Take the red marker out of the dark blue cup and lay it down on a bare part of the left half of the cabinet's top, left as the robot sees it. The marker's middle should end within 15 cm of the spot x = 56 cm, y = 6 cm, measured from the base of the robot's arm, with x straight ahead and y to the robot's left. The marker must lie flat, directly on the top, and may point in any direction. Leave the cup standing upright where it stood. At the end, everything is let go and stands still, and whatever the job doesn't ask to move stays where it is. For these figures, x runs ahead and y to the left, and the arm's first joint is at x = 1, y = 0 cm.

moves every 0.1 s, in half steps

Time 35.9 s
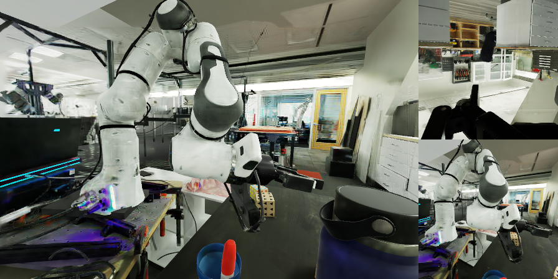C506 R568536351597521513487500599088e476425408

R461476503500502503478
R424454504499504506478
R402444501501506507480
R395446499504508505490e378432497
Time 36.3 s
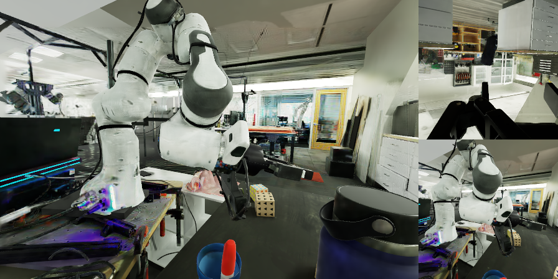C506 R559530350596524511488501599066e468420409

R396460501505506503500e404460527
R398474494502506506500
R404478485499504508500
R409474478499502508500
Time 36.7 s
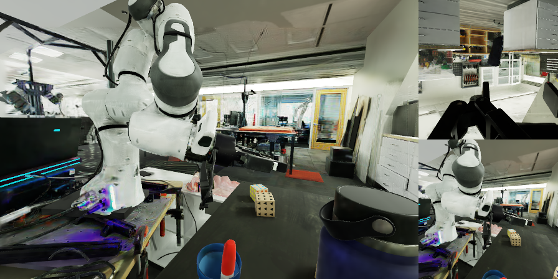C506 R544526348596526507493498600066e456415412

R411474471496502508500
R410476464496502508500
R411480461496502508500
R411486456498502507500e512518531
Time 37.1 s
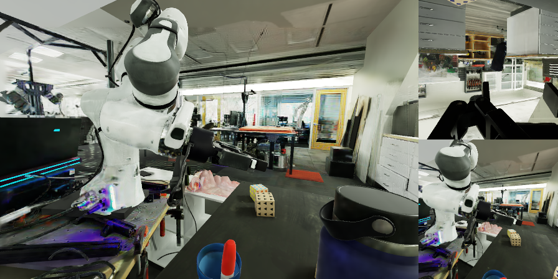C506 R532524342595530505495499600066e455417418

R412490450498504507500e518510506
R414494443499504506500
R418500438499506506500
R422506434499506506500
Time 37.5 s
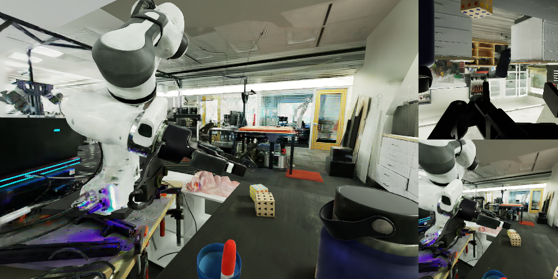C506 R519525334594535503498499600066e457417416

R425508434498504504500
R433514431498504504500
R440516425
R445520421498504501500
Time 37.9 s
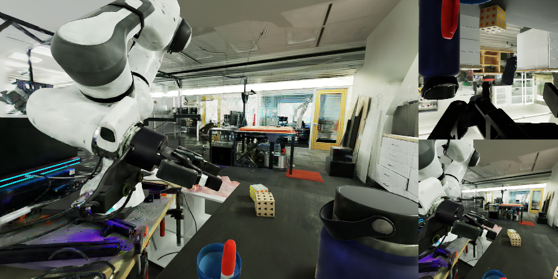C506 R508529325592539500501498600066e459415405

R455532418498504501500e452464352
R463542417498504504500
R472544423498502504500
R484530438
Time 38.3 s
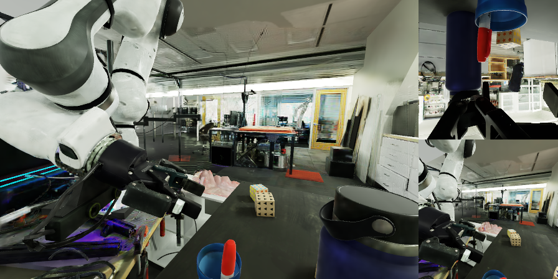C506 R500535315590543497505498600066e453411387

R497528448496500498500
R505528455494502499500
R509530463
R510526467496500501500
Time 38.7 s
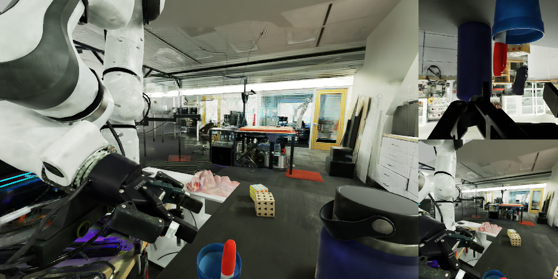C506 R500540310589544495507499600066e442409376

R508520471e406506429
R506514472497500500500
R504514473
R503514478
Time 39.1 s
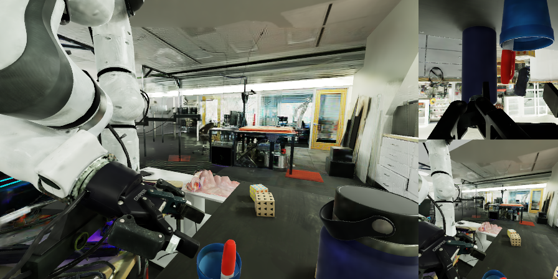C506 R501543307589545494508498600066e431410367

R504516479497500502500
R502514480
R502510483e462510471
R500506487e472508481
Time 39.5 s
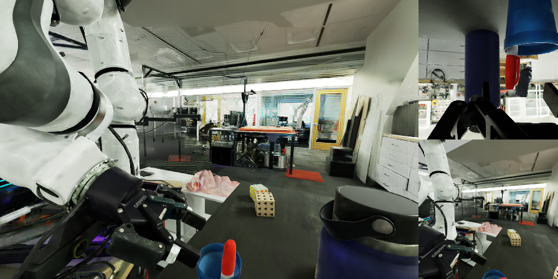C506 R501545306589545493509498600066e426411363

R500502490
R500500490
R497500490494498502500
R497500490494498502500
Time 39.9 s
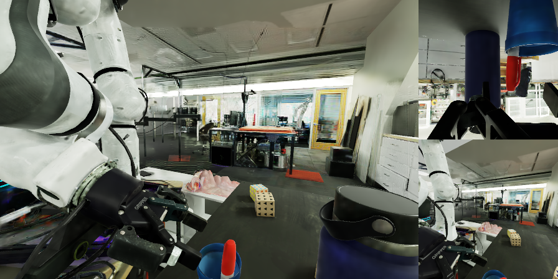C506 R501546306589545493508498600066e424412361

R497500492
R498500494
hold
hold
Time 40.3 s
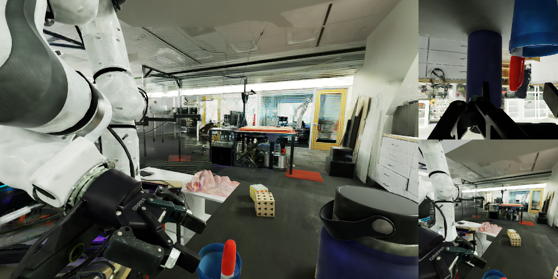C506 R501545305589546493508500600066e424412361

hold
hold
hold
hold
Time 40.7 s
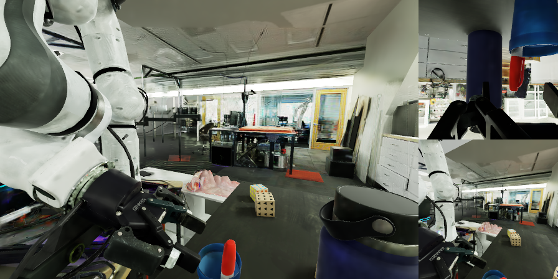C506 R501545305589545493508500600066e423412360

R517510505503502500482
R529520508504502499482
R535522508504502499484
R539522505506504498493
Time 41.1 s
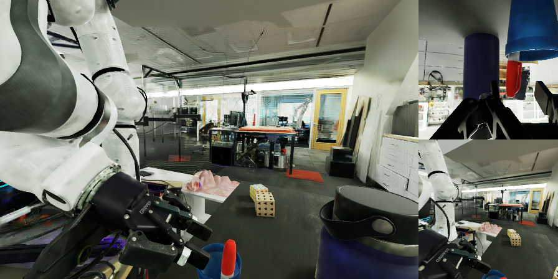C506 R504548306588546494507499600047e421414357

R538520500506506498500
R534520498505506496500
R526518497503506498500e505516468
R523516497504506499500e512512473
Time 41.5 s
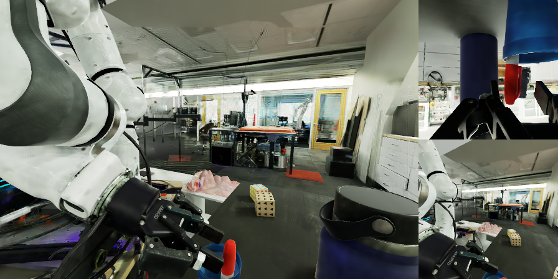C506 R508550307589545494508497600048e417417352

R519516495504506499500
R519514495503506500500
R521516494503506500500e521508481
R516514495
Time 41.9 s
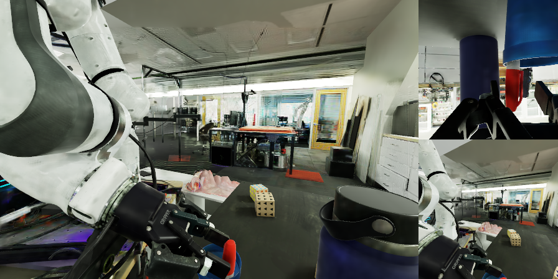C506 R510551307589545494509495599048e419418350

R512508496
R508504497
R503502495
R501502494
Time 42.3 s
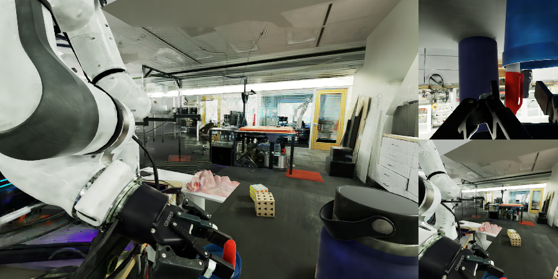C506 R511552307589546494509495599048e420418349

R502502496e504500499
R503500498
R504498499e501500502
R503496500e498498501
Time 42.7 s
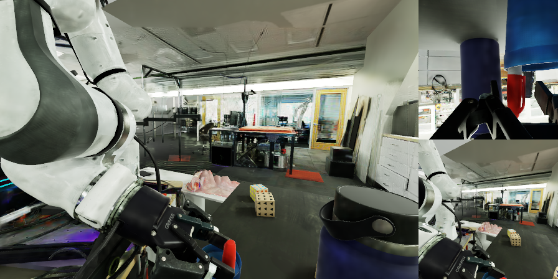C506 R512553306589546493511494599048e421418348

R500496500
R497496500e495498504
R497496500e495498504
R497498500
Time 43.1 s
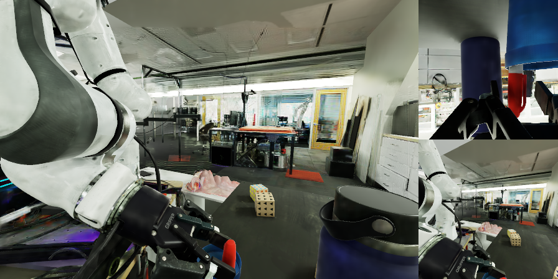C506 R512553306589545493511494599048e422418348

hold
hold
R498498504
R498500504
R499500506
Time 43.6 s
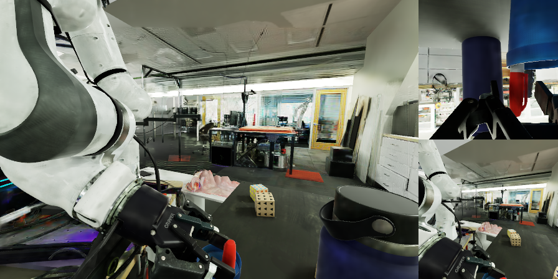C506 R512552305589545492511495599048e422418349

R499500506502500499460
R499498506502500499460
R498500504500500500460
R498500501501500502464
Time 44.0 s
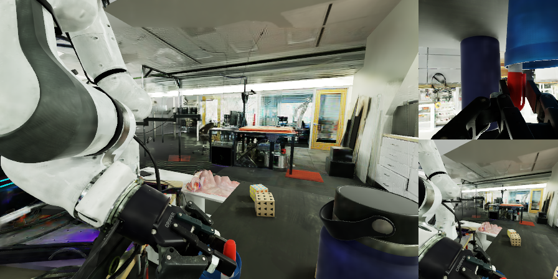C506 R512552306589545493511495599024e422418349

R497500500501500502473
R498500501501500502480
R498500501503500500480
R501500502503500500480
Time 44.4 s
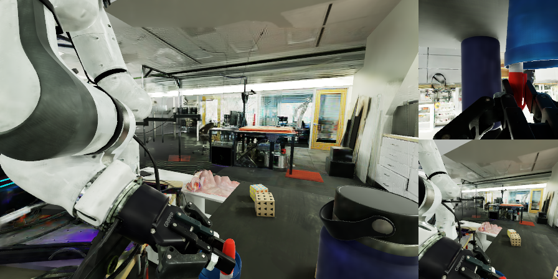C506 R511552306589546493511495599020e422417350

hold
hold
R501476502
R500450503
R497418505
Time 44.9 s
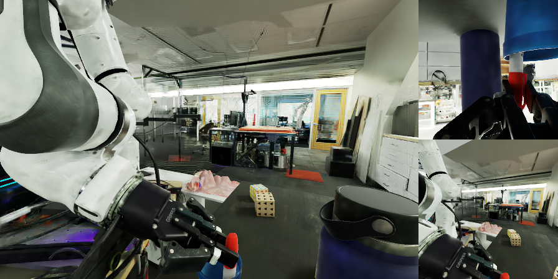C506 R513548306590543493511494599020e425415354

R489398506
R482386509499500508490
R477384510497500515490
R472418500492500519490
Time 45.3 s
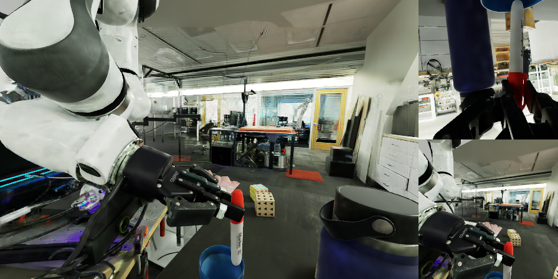C506 R514533309592538496509487599020e441409376

R470446485485502522490
R478466482486502518490
R488482492493502511490
R493490495
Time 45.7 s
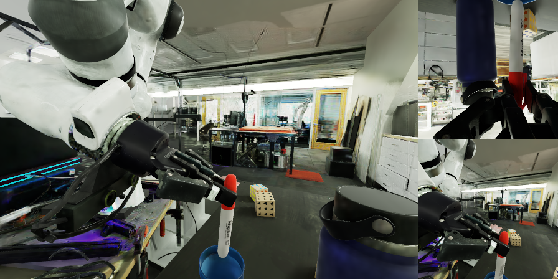C506 R511528308588547494509495599020e454411394

R498494494
R499494493
R502494493
R505496496
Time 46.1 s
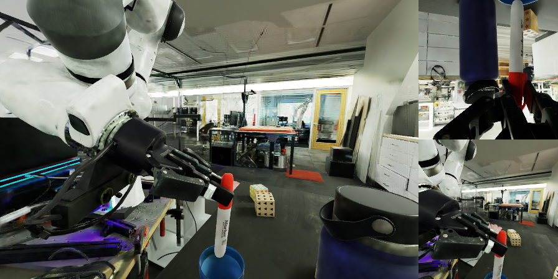C506 R510527307588547493510495599020e455412395

R506498498
R507500499
R504500499
R503500498
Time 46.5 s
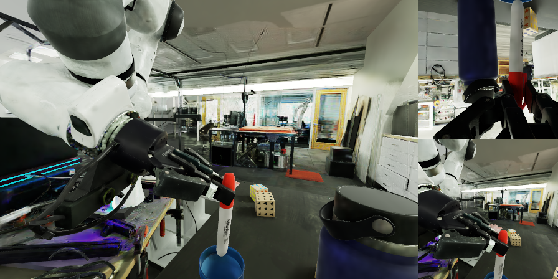C506 R511527307589546493510494599020e455411395

R502500496
R502500496
R501500494
R501500494
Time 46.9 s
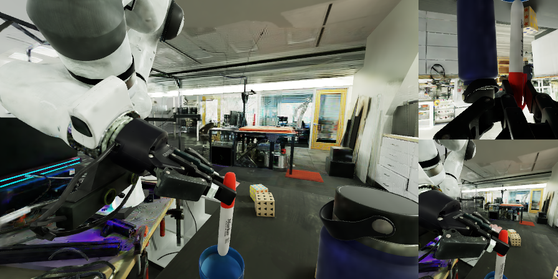C506 R511527307589545494510494599020e454411394

R499500496
R498502497
R498504497
R496504498
hold
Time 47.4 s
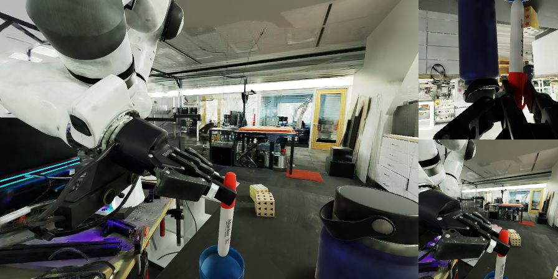C506 R511527307589546493511494599020e454411394

hold
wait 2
R522498521498498504490
R544496542496494511490
R563494560494492518490
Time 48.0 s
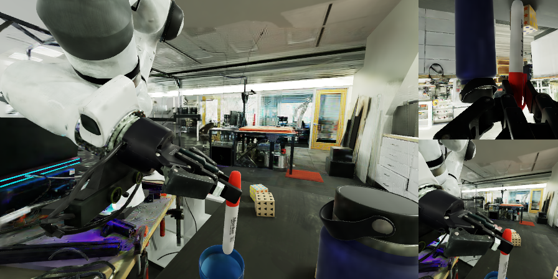C506 R515527309589546494509495599020e454412397

R551496554495494519490
R549498558495496522490
R547498562494496525490
R552500569494496525490
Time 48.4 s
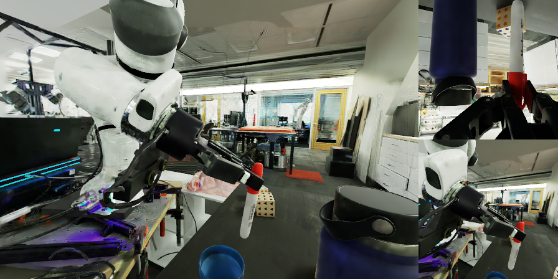C506 R524526317585553498504498600020e457415409

R536502555495498522490
R539502553493498521490
R543504555492498522490
R554504559493498523490
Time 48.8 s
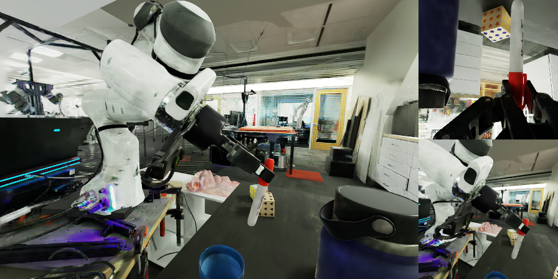C506 R532526326579561499500501600020e457419421

R544502546495500519490
R549502548493498521490
R550504550493498521490
R558508556493496523490
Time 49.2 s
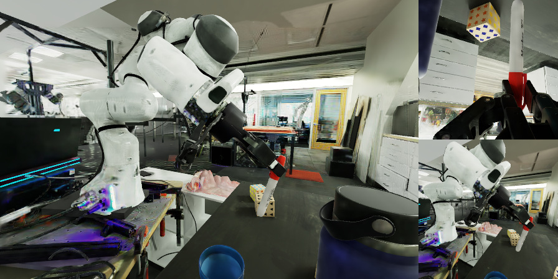C506 R541526334574568500497503600020e455423429

R543508545493498521490
R544512546493496523490e507538551
R547514550493496526490
R555518556492494529490
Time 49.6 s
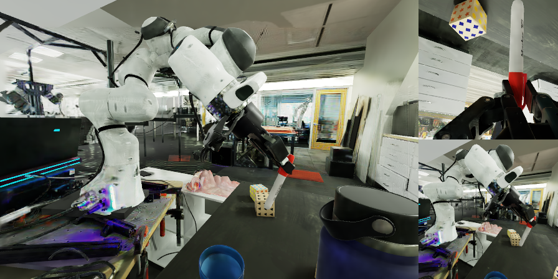C506 R549528343567574501493505600020e455426434

R542514543493496523490
R545516544491496525490
R545522544490496526490
R554526552490496529490
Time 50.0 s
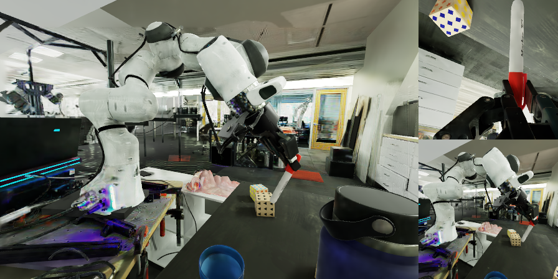C506 R557529351559581502487507599020e456429437

R541522536490498523490
R545528534490496526490
R546534530490496529490
R554540536489494534490
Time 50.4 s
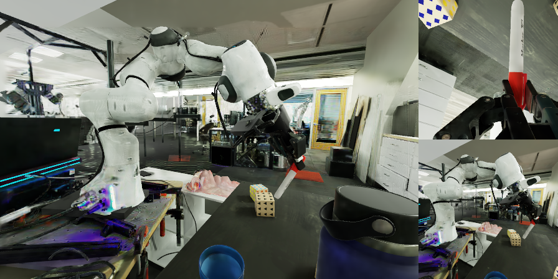C506 R564532360549587502481509598020e459432440

R543534525491498527490
R544540526490496529490
R542550530490494533490
R545554534490494536490
